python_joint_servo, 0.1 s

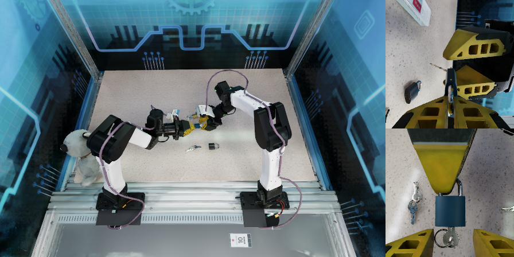R joints 22 116 85 -52 -44 -78, 330 -49 92, -18 68 -71, 97 23 -2, 32. L joints -28 108 38 51 48 -77, 308 -1 102, 20 -95 -23, 7 -21 97, 4. Camera -190 -7 946, 51 0 -86, -1 -100 -1
right.servo_j([0.378, 2.028, 1.491, -0.906, -0.764, -1.365])
right.gripper.move(0.032)
left.servo_j([-0.484, 1.883, 0.661, 0.895, 0.841, -1.352])
left.gripper.move(0.004)

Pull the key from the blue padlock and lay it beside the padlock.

right.servo_j([0.355, 2.040, 1.508, -0.932, -0.767, -1.398])
right.gripper.move(0.033)
left.gripper.move(0.000)
